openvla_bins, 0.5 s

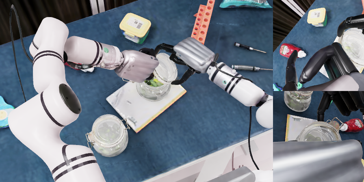R 85 -66 1018, -75 42 50, -52 -85 -8, 88, tips -18 77 136, -28 151 144, -26 81 86, -41 79 74, -58 83 60. L -8 -89 998, -14 -21 97, 87 45 23, 103, tips 6 68 145, 15 157 148, 22 81 90, 34 79 73, 52 87 62. Camera 1030, 0 -43 -90

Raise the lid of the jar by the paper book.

129 129 128 129 127 129 251 128 126 129 128 131 128 128 128 128 128 128 128 128 128 128 128 127 128 129 127 129 255 128 128 128 128 128 128 128 128 128 128 128 128 128 128 128
